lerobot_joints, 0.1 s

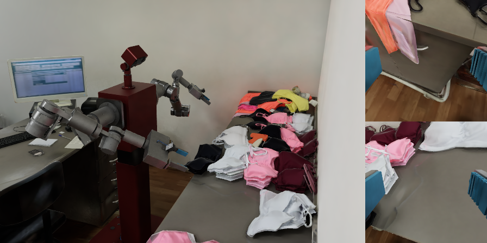R joints 38 29 112 117 -36 -12 -23, 425 -283 219, 73 49 -48, 36 -87 -34, 74. L joints -73 -43 -20 -105 -61 118 28, 104 800 134, 69 35 -63, 46 -89 0, 74. Torso joints 83. Base. Camera 962 -1423 848, -40 85 -34, 90 43 0
{"right_j1.pos": 38.4, "right_j2.pos": 29.0, "right_j3.pos": 112.2, "right_j4.pos": 117.3, "right_j5.pos": -36.1, "right_j6.pos": -12.2, "right_j7.pos": -23.1, "right_grip.pos": 100, "left_j1.pos": -73.5, "left_j2.pos": -42.7, "left_j3.pos": -20.4, "left_j4.pos": -104.6, "left_j5.pos": -60.7, "left_j6.pos": 118.3, "left_j7.pos": 28.2, "left_grip.pos": 100, "t1.pos": 83.0, "forward.pos": 0.0, "left.pos": 0.0, "turn_left.pos": 0.0}

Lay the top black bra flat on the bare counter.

{"right_j1.pos": 38.4, "right_j2.pos": 28.9, "right_j3.pos": 112.2, "right_j4.pos": 117.3, "right_j5.pos": -36.1, "right_j6.pos": -12.2, "right_j7.pos": -23.1, "right_grip.pos": 100, "left_j1.pos": -73.5, "left_j2.pos": -42.7, "left_j3.pos": -20.4, "left_j4.pos": -104.6, "left_j5.pos": -60.7, "left_j6.pos": 118.3, "left_j7.pos": 28.2, "left_grip.pos": 100, "t1.pos": 83.0, "forward.pos": 6.4, "left.pos": -7.1, "turn_left.pos": -0.4}
